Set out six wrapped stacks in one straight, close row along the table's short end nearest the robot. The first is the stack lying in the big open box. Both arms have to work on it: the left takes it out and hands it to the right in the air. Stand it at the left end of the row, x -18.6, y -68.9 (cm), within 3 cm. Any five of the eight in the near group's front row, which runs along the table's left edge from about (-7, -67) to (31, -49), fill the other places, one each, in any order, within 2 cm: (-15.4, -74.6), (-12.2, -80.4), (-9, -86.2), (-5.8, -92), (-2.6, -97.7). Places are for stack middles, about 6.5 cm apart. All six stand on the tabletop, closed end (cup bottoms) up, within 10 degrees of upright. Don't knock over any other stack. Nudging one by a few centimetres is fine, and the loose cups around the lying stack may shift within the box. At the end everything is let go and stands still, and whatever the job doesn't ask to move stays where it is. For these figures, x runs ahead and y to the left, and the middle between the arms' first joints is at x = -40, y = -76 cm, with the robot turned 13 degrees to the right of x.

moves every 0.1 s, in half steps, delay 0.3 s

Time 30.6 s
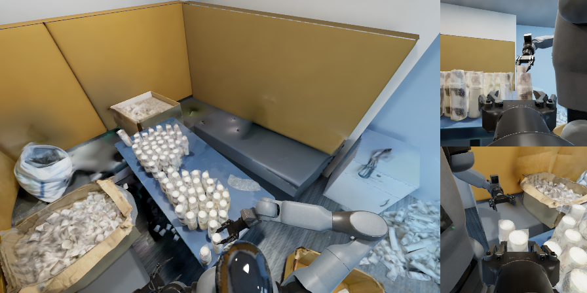C547 R496742318425562476469499595044e635668308 L455753294578491562562500422082e429713179

R497514495
R497512495
R498512493
R498514493
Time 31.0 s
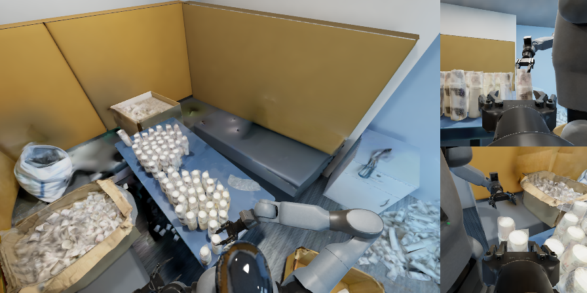C547 R496745318425562476469499595044e634669309 L455753294578491562562500422082e429713179

R499510494
R501506496
hold
hold
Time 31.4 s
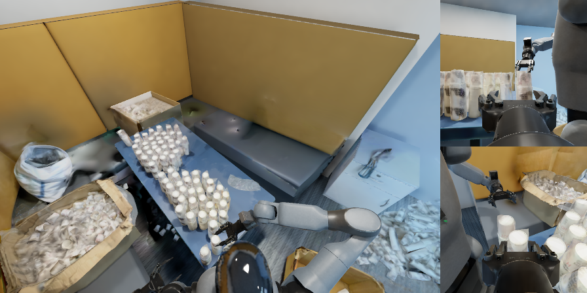C547 R495747317425562476469499595044e633669311 L455753294578491562562500422082e429713179

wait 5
R500500498500500500514
R500498500500500500511
R496464507500500500508
R490428514
